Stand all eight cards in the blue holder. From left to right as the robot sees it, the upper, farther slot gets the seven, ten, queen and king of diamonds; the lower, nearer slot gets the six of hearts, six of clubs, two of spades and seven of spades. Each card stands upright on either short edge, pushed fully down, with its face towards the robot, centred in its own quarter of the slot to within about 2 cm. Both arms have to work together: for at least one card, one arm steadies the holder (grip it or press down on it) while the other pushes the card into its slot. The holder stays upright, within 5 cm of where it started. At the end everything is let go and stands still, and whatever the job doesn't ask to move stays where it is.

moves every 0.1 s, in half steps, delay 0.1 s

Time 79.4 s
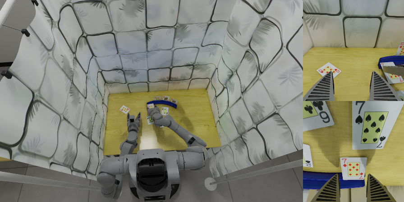C560 R490852437482571568402496479067e565797323 L453837414494550586600500507089e421799266

hold
hold
R498502498
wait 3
R498510502
R498518506
R497518508
R495516510498500500500
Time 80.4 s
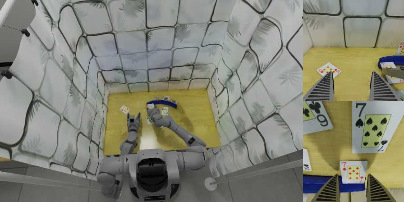C560 R490855437482571568402496479067e564798323 L453837414494550587600500507089e420799266

R495510508
R496504506
R498502504
hold
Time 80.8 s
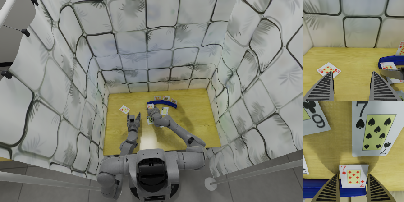C560 R490857438483572567402496479067e563797324 L453837414494550587600500507089e420799266

R498498502502500500483
R498498502502500500483
R498498500500500500491
R498498500500500500491
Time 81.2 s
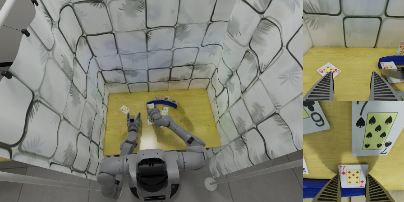C560 R490857439483571568402496479060e563797324 L453837414494550587600500507089e420799266

R498500500500500500491
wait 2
R500494498
R500490496
R501480490491508511490
R503474486482518521490
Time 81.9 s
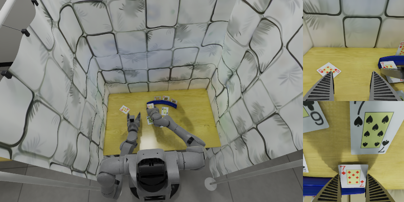C560 R489855438483572568402495480060e563798324 L453837414494550587600500507089e420799266

R501476484472530532490
R497482480463540543490
R499484482461548545490
R499486482459550541490
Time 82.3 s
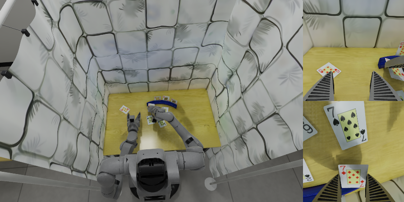C560 R491851436479579558404473502060e558798324 L453837414494550587600500507089e420799266

R495490486466540532490
R493492491476530522490
R502488500479532519490
R529482514479540517490
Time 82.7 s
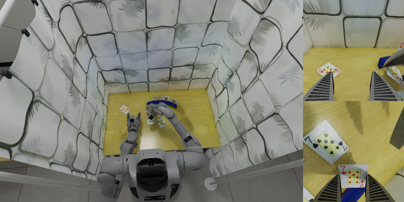C560 R487850430473587542420456540060e556797328 L453837414494550587600500507089e420799266

R531474520477548520490
R519476513474552526490
R515474513472554530490
R506480502470556532490e507488515
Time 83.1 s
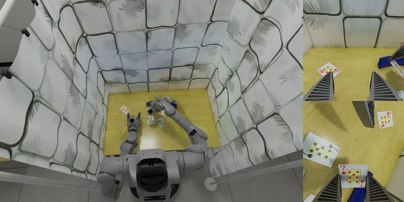C560 R490846431470589534447455572060e566791336 L453837414494550587600500507089e420799266

R505478508471558538490
R503476512475558542490
R498488504475556546490
R492492501474556550490e501520464
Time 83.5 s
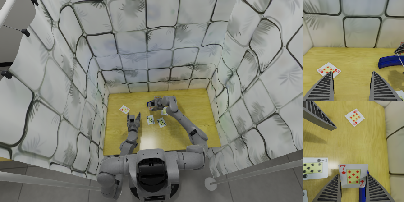C560 R491841433459585532493462592060e565792335 L453837414494550587600500507089e420799266

R492496503476556550490e497522456
R509494517481558547490
R495500510485556545490
R488504505487556545490
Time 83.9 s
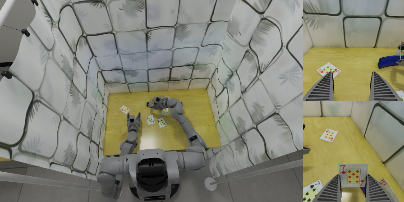C560 R491838438445572542541480589060e560797326 L453837414494550587600500507089e420799266

R486504505489556541490
R484506505491554537490
R483506509496552534490
R485506511498550532490
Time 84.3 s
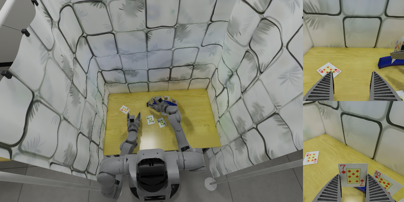C560 R490837442448559561576500565060e541801310 L453837414494550587600500507089e420799266

R487506511500544528490
R489508511500540524490
R492512505499530518490e461486463
R492512501499520512490e492496477
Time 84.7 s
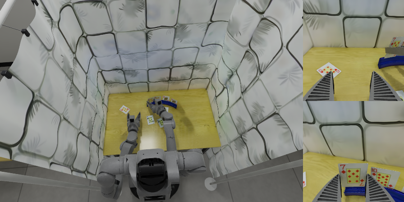C560 R488837445459551576591514539060e522797298 L453837414494550587600500507089e420799266

R500512500500508504490
R498506498
hold
hold
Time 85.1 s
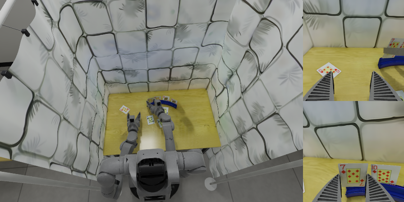C560 R487839446462549578593517534060e521797296 L453837414494550587600500507089e420799266

hold
R498502506
R495500516
R494496522
R496496522e523510518
R499498516e531514514
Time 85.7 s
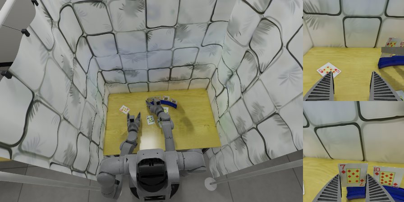C560 R486839448462549578592518534060e521797298 L453837414494550587600500507089e420799266

R503504510
R500506504
R498504502
R498502502e520508501
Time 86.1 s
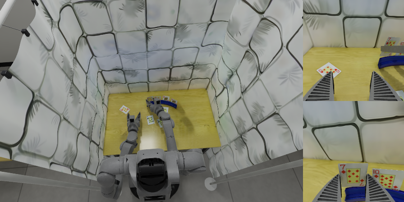C560 R486840450462550578593518533060e525798300 L453837414494550587600500507089e420799266

R498504502e526510502
R504508502
R500506502
R498506502
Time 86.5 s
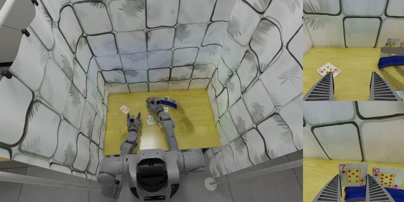C560 R486841450462550578593518533060e527799301 L453837414494550587600500507089e420799266

R498508502
R498510500e518506499
R498510500e520508499
R502508502505500490490
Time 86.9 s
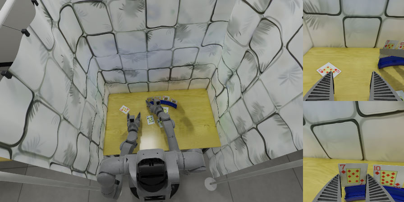C560 R486843450462549578593518533060e529800301 L453837414494550587600500507089e420799266

R500506502507500482490
R504508502508500478490
R506508500508500478490
R506504502507502484490
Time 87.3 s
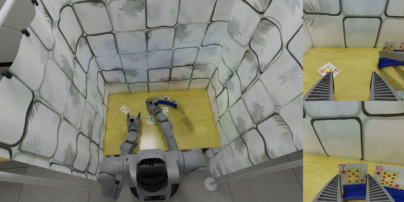C560 R485844450467550580594506534060e530800300 L453837414494550587600500507089e420799266

R504504502505502490490
R502504500e512504503
Re512504503
hold
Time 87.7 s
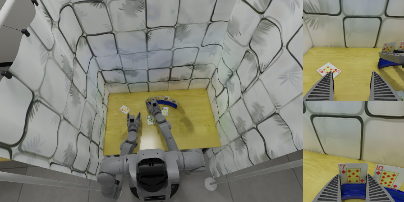C560 R486845450471550582594500533060e531801299 L453837414494550587600500507089e420799266

hold
hold
R500498500500498500514 L494496500498492500500
L488494499496484500500
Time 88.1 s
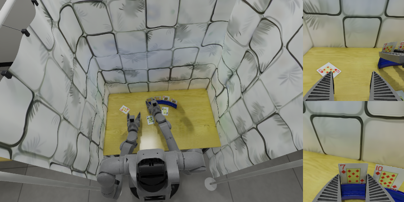C560 R486845450471550582594500533060e532801299 L453837414494550587600500507089e420799266

R500498494500498498500 L456490499492468499500
R503496490500496494493 L422488498488456497500
R508492476503492486492 L402494497492482497500
R516490467507490480500 L388500498496514498500
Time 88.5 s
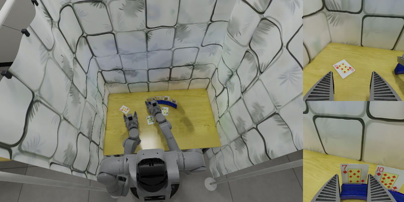C560 R486843449470550582593497536065e535802299 L441835413476555580596500529089e430801268

R513492463524472472500 L398508491502528502500
R507494462541456465500 L419514488508532505500
R504498466551450460500 L447512488508524505500
R496504468553450456500 L469514484506516504500
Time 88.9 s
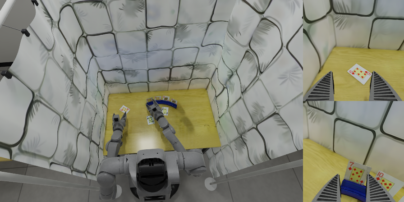C560 R487840443463541584584475549063e549804293 L422835413489552585599498514089e414795260

R488508471555450456500 L491510491502508500500
R484504477559450456500 L496508494e503498492
R477500480563452454500 Le508504497
R471500484566452453500
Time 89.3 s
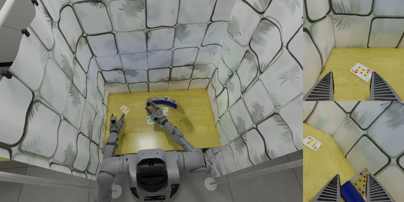C560 R482840437441519578544427552063e571801297 L419837412494550586600500507089e408791255

R465500487566452451500
R462498495566452449500
R454498499564454448500
R450496502562456446500
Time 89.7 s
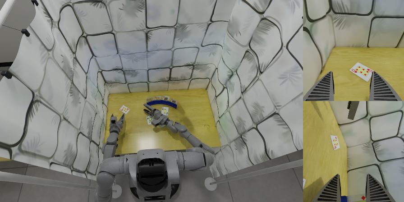C560 R473842432421512560499402518063e577797313 L419837411494550586600500507089e408791255

R443498506560458442505
R439498510560460440505
R433498513561462438500
R425496517559464438500
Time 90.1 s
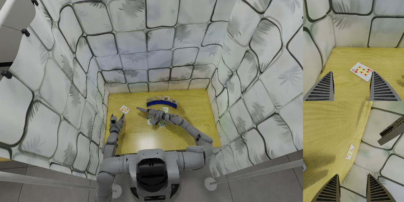C560 R460845430413527540459414470067e576792329 L418837411494550586600500507089e408791255

R414494520555466436500
R407498517551468433500
R400498521547470435500
R396500523541472437500
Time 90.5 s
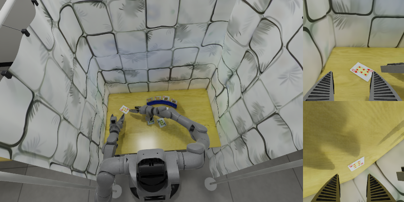C560 R444849432424554535439458432067e567785344 L418837411494550586600500507089e408791255

R410500524530478448500
R422498523523482458500e371454541
R451504517514488469500e402466521
R468506506507492480500
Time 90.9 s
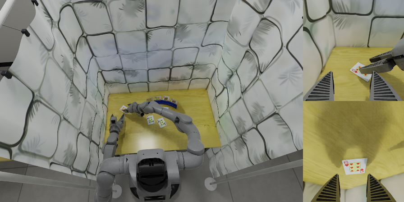C560 R428852436441572537442494419067e545776356 L418837411494550586600500507089e408791255

R489504507505496490500
R498498504
hold
R504502502
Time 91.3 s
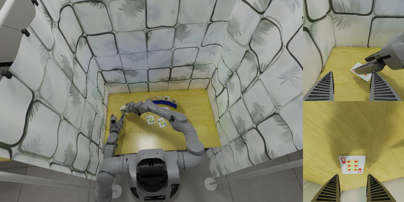C560 R425852436444574537444499417067e537773357 L418837411494550586600500507089e408791255

hold
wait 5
R494510504
R487520509
R485518507
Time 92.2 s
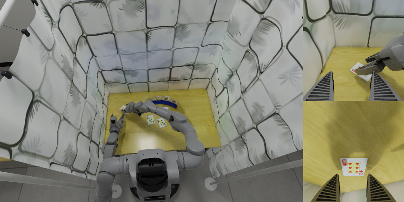C560 R425854437445575537444500417067e536773357 L418837411494550586600500507089e408791255

R490514503
R498512496
R505512492
R509510493500500500495
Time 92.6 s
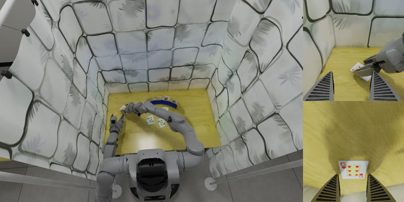C560 R424857437445575537444500417067e534773356 L418837411494550586600500507089e408791255

R510508497500502500495
R506508496500502500493
R504508496
R506506496500500502486
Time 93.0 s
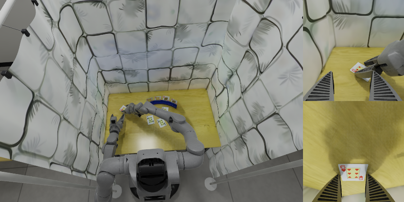C560 R425858437445575538444501417059e536775355 L418837411494550586600500507089e408791255

R506506498500500502488
R506508500498502500494
R506506500498502498494
R500500500500500500494
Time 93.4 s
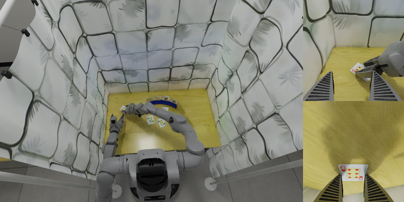C560 R425858436444574538444501417053e537775355 L418837411494550586600500507089e408791255

R500500500500500500504
hold
hold
hold
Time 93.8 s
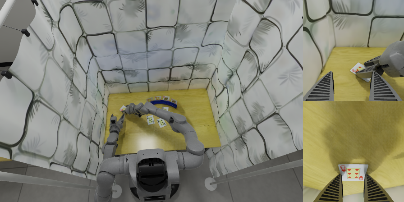C560 R426858436445574538445501417053e537775355 L418837411494550586600500507089e408791255

R500498498
R500496496
R502492496
R500488494
R498484496
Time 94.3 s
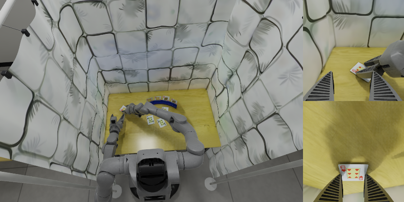C560 R426857436445574538445502417053e537775355 L418837411494550586600500507089e408791255

R498480498
R500480500
R500482502
R500488502
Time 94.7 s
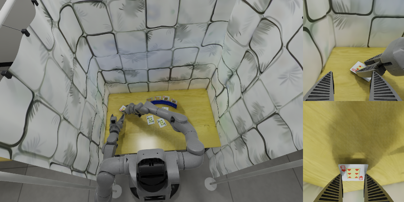C560 R426854435445574538445502416053e539775356 L418837411494550586600500507089e408791255

R498492502
R498494502
R498494502
R498496502
R498496502
R498496500
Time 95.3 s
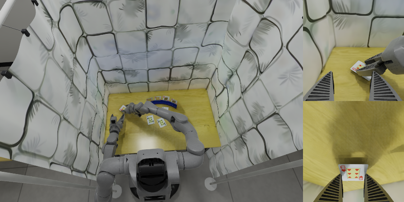C560 R426853435445574538445502417053e539774356 L418837411494550586600500507089e408791255

R498496500
hold
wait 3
R508496495
R515492491
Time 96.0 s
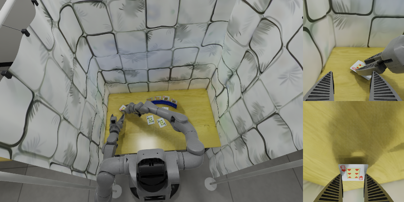C560 R426852435444574538445501417053e540774356 L418837411494550586600500507089e408791255

R541494483502498502500
R562494472502496502500
R586498468
R596500469502500502500
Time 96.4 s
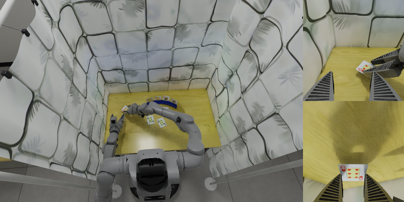C560 R434849431442573537446501416053e552776355 L418837411494550586600500507089e408791255

R606504471502506502500
R608502476502510502500
R610504482502518502500
R611506488502524504500
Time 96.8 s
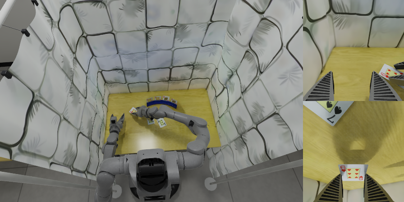C560 R453848426443571542442502418053e572779349 L418837411494550586600500507089e408791255

R611512496502532504500
R612514506502540504500
R603518519506544506500
R596522531509548509500
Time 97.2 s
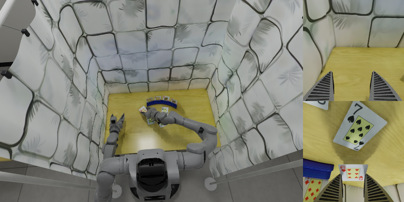C560 R476848428453567557424502435053e585781338 L418837411494550586600500507089e408791255

R575524539509542509500
R555526544512536507500
R532522536510524505500e474532470
R511520519506514504500
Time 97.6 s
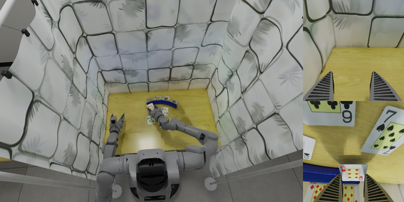C560 R490851437468560573409501459053e587786328 L418837411494550586600500507089e408791255

R502516504502508502500
R500510500
R498504500500500500514
R500502500500500500514
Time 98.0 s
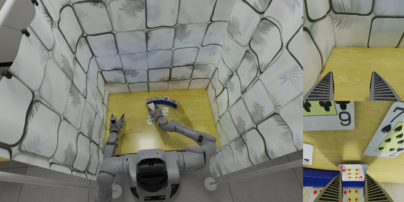C560 R491854439471559575407501464054e584789326 L418837411494550586600500507089e408791255

R500502500502500500510
hold
hold
hold
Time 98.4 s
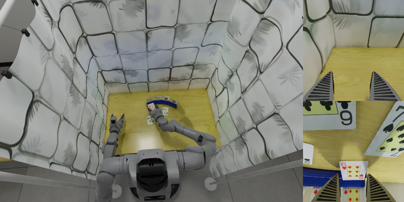C560 R491853439471559576407501464065e584789326 L418837411494550586600500507089e408791255

hold
R496508500490500495505
R496514500480500493505
R497504508482500493500
